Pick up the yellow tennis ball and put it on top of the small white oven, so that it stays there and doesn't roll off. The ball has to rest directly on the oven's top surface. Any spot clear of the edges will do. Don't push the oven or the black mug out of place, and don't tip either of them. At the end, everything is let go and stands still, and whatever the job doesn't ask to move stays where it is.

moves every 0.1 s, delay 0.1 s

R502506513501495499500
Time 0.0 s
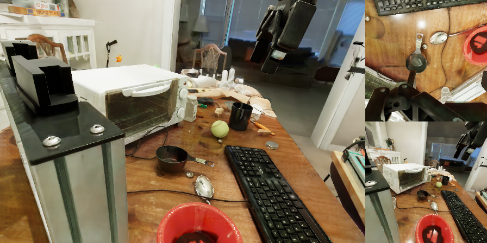C526 R535519349481598505491503400088e663424335

R503512525501490499500
R505519538502485498500
R505522546502483498500
R504522545503483499500
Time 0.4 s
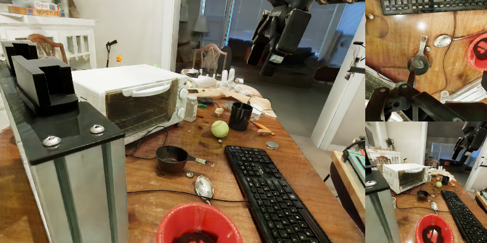C526 R536522355483598503500503400088e662424337

R504522545503482499500
R504522544504481499500
R504521542504481499500
R504521544504481499500
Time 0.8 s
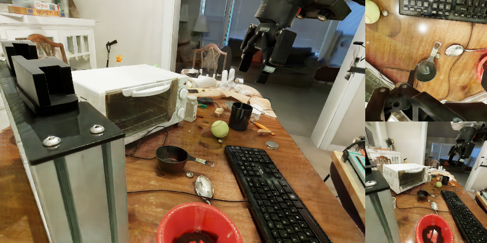C526 R538528368484599502516504401088e658423340

R503521545504481499500
R503520544504482499500
R503521545504482498500
R503521546504481498500
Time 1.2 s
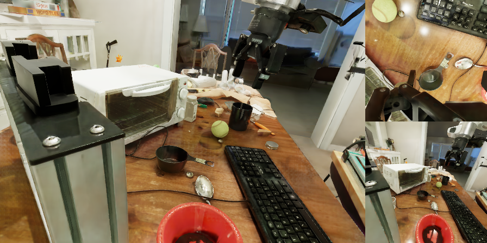C526 R540535379486599501533506406088e654423343

R501519545504481498500
R500519547504481498500
R499519548504481499500
R499519546504482499500
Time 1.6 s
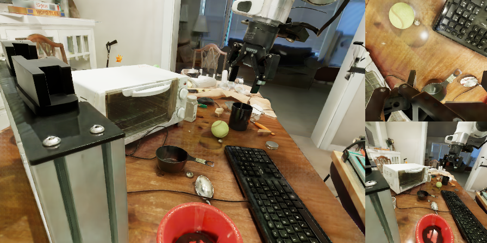C526 R542541391488599501549507413088e648423346

R499521546503482499500
R498524545503482498500
R497524542502482499500
R495529539502483499500
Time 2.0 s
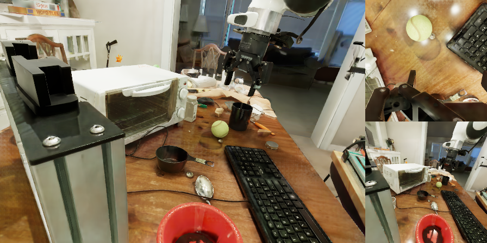C526 R544547404490599502564508423088e641425350

R494533537502483499500
R494534533502485499500
R493534527502489500500
R493531521501494500500
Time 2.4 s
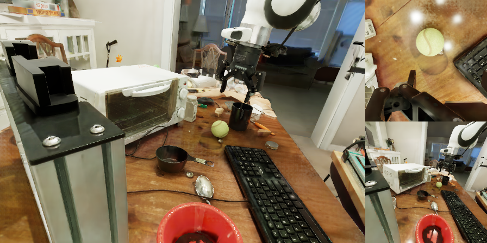C526 R545557413491600502575508434088e631427354

R492526516501496501500
R493521513
R493515511
R493511509
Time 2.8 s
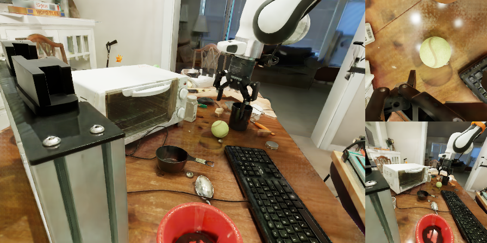C526 R544565416492600503577508437088e624430356

R493509507
R493508506
R493509505
R494509504
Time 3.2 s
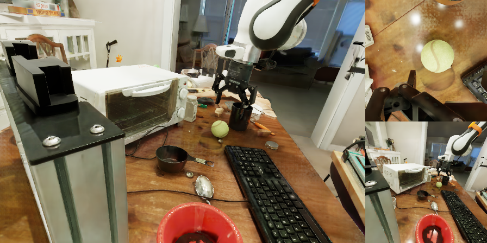C526 R544568417492600503577508437088e621431357

R494508504
R494505504
R494502504
R494500504
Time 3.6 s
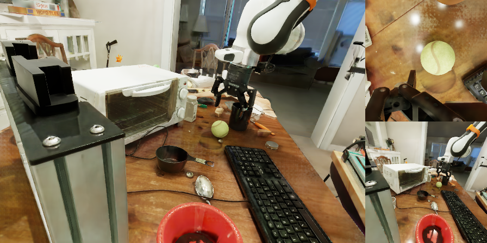C526 R544571418492600503577508437088e619432358

R495499504
R496499503
R498500502
hold
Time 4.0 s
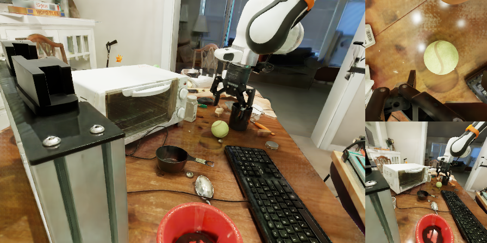C526 R543570418491600503578509438088e619432358

hold
hold
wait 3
R499514501
R497528501
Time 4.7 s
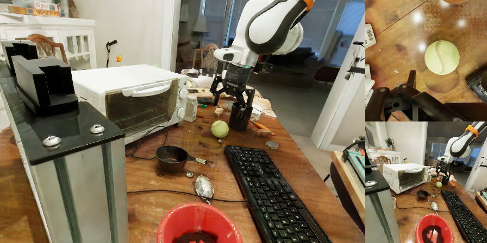C526 R542571418490599503578509438088e618433359

R498527501
R498532501
R497530502
R496528502
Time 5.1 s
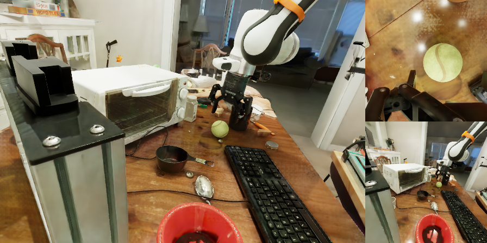C526 R542578418490600503578509438088e614435360

R496524503500501499500
R496517503
R496514502
R496511502
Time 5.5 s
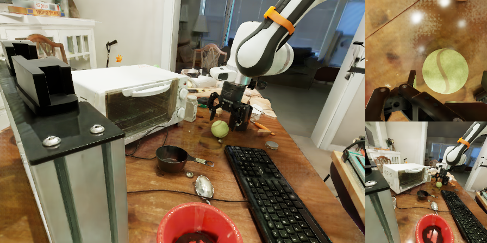C526 R541586419491600503577508437088e609439363

R497510501
R498510501
R498510501
R498509501
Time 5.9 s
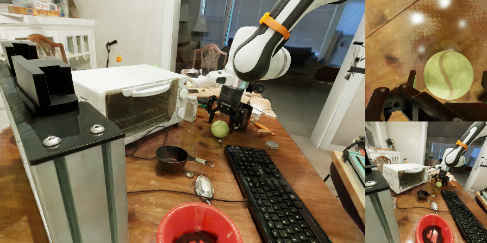C526 R541589419491600503577508437088e607441364

R498507501
R498505501
R499503501
R499502501
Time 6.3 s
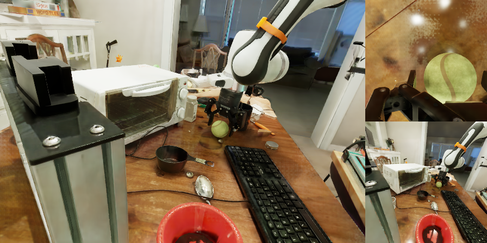C526 R541591419492600503577508437088e605442365

hold
hold
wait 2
R499500500500499501460
R500500500500499501460
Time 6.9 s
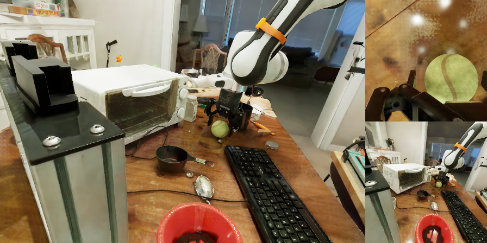C526 R540591419491600503577509437087e605442365

R500500500500500500460
R501500500500500500460
R501500499500500500460
R501500499500500500460
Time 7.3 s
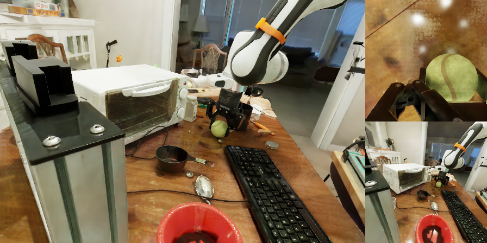C526 R540591419491600503577509437065e605442365

R501500499500500500460
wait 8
R500486499
R500472499
R498456499
R498443499
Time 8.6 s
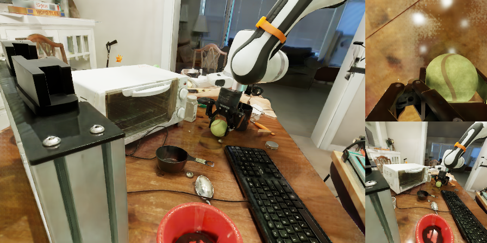C526 R539589420490599503578510438065e606441365

R498436498
R497435497
R495437497498507499490
R492440498497512500490
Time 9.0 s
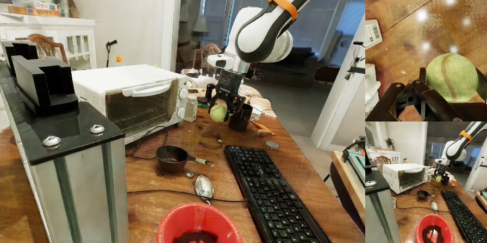C526 R536574420488599503578511438065e614436361

R488443500497519501490
R485444502496523502490
R481447503496525503490
R478448504496526503490
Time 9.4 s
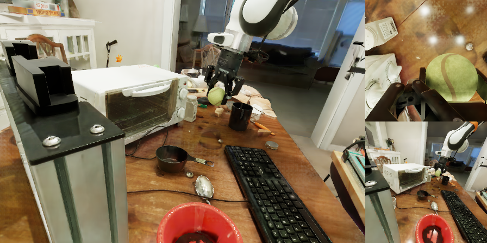C526 R531558420484599502566512426065e621431358

R473451504496527503490
R470454504495527503490
R466458505495527503490
R463461506495527503490
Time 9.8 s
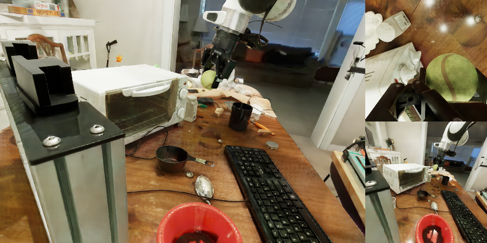C526 R522545421478597503544513411065e623430356

R461466507495527503490
R458471508495527503490
R467481508496520501490
R465486509496520501490
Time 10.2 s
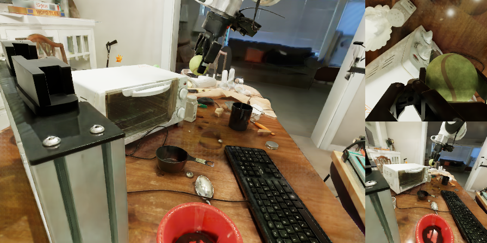C526 R511535422473596505520511403065e622431356

R461488510496522501490
R468490509497518501490
R463491508497519501490
R459492508496521502490
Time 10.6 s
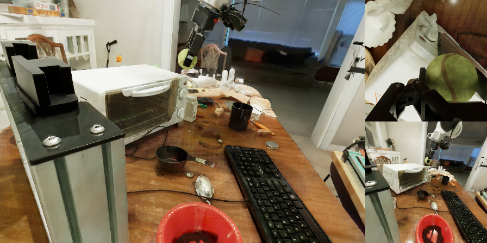C526 R502531423470595508502509400065e616433357

R466493508497518501490
R461496509497519502490
R457498510496521502490
R464499509497518502490
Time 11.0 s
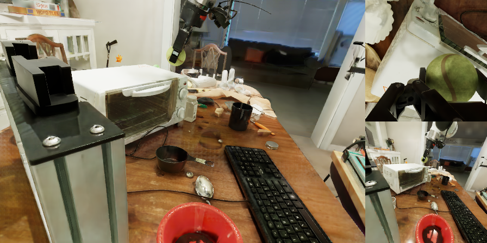C526 R492530424467594510484505401065e610437357

R460502509497519502490
R458504509497521502490
R463503508498518502490
R464506508499513501490
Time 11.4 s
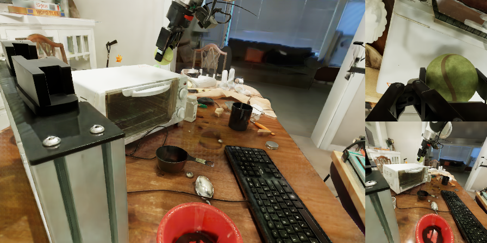C526 R482531426466593513467501406065e603442358

R468508508499508500490
R471508508500506499490
R475507507500505498490
R481505506500504498490
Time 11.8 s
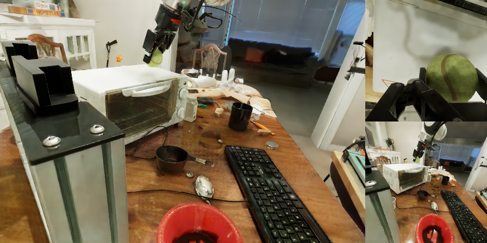C526 R473534427465592515460499408065e597447359

R485504505500503498490
R488504504500502498490
R490504504499502498490
R491504503499502497490
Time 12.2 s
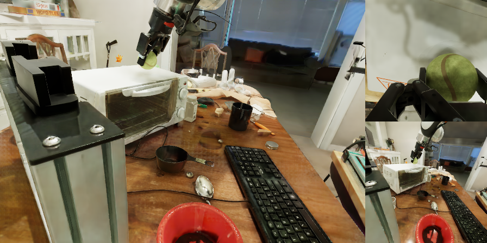C526 R469536428464592515460500409065e593451360

R492505503499502497490
R492505503499502498490
R493503502499502498490
R495501502499502498490
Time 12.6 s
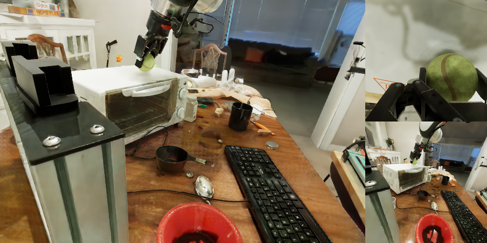C526 R467538428465592515459500409065e592453360

R496499501499502498490
R497498500499502498490
R498497500499502498490
R499498500
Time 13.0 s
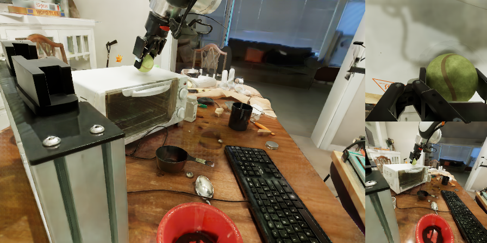C526 R467539428465592515459499409065e591454361

hold
R500500502
R501501502
hold
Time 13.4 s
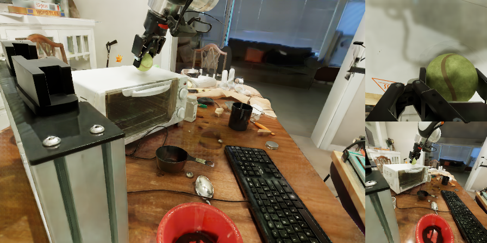C526 R466538428466593514458499409065e590455361

hold
hold
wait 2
R501502499
R501505499
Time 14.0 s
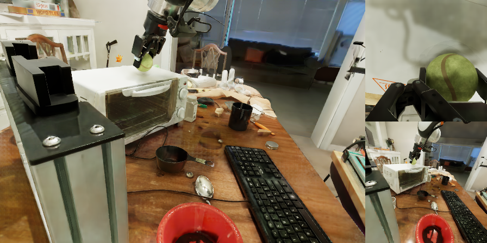C526 R466538429466593515458499409065e590456361

R501505500
R501508500
R501509501
R501508501
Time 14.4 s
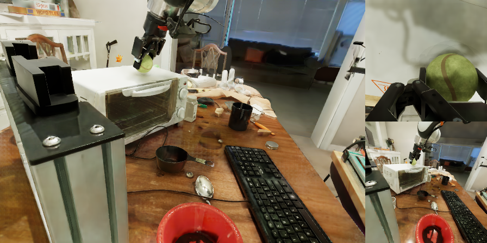C526 R466539429467593515458499409065e590456361

R500508501
R500510501
R500510501
R500500500500500500490
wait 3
R500500500500500500524
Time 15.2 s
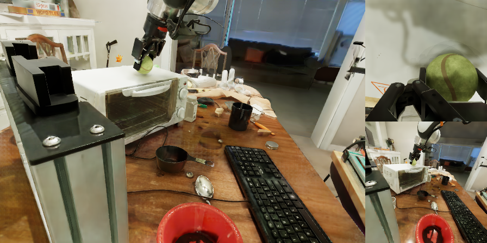C526 R466540429467593515458500409065e590456361

R500500500500500500524
R500500500500500500524
R500500500500500500517
R500501499500500500507
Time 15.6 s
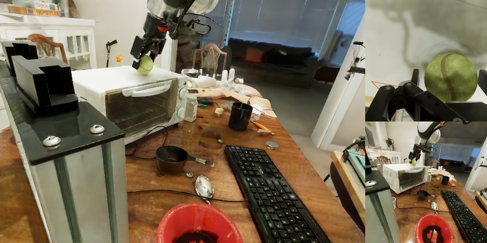C526 R466540429467593515458500409085e590456361

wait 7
R504490498
R507480497
R513464495
R519451491
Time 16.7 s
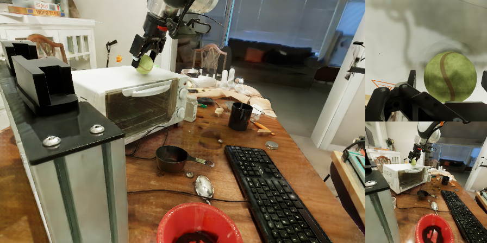C526 R466538429467593516458500409088e590455361

R523447490
R526450489
R524463490
R522475491
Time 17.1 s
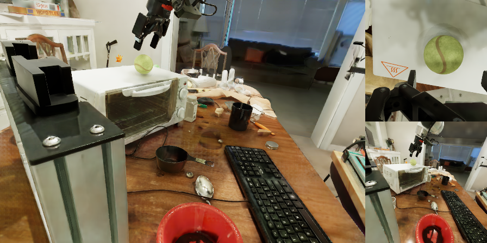C526 R469524427466593516458500409088e595450359

R517488493
R513496495
R511499497
R510500497
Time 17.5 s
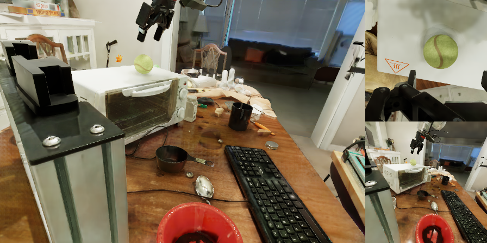C526 R471519426467593515458500409088e598446358

R509498498
R509498498
R508497498
R506497498
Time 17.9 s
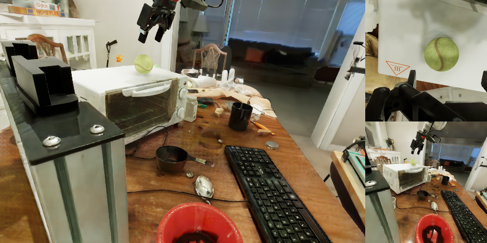C526 R472520426467593515458500409088e598446358

R503498498
hold
hold
hold
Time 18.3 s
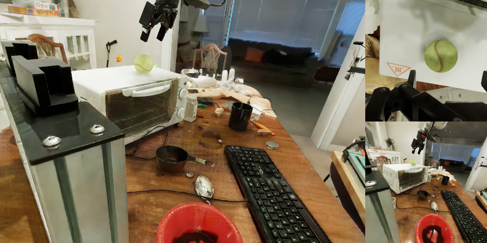C526 R474519425467593515458500409088e600444357

hold
R499501501
R498500501
R498500501
R498500501
R498500501
R498500501
R498500501
R498500501
R498500501
R498500501
R498500501
R498500501
R498500501
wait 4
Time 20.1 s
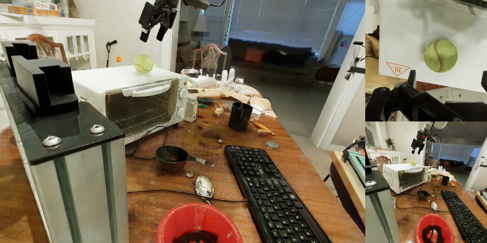C526 R473519425467593515458500409088e599445357

hold
hold
hold
hold
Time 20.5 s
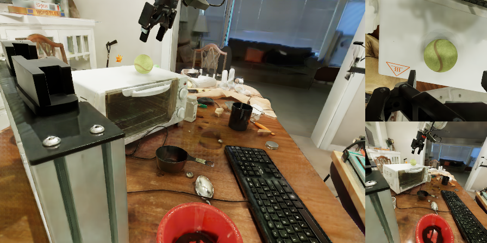C526 R473519425467593515458500409088e599445357

hold
hold
hold
hold
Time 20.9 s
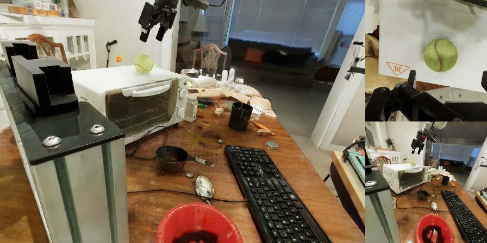C526 R473519425467593515458500409088e599445357

done
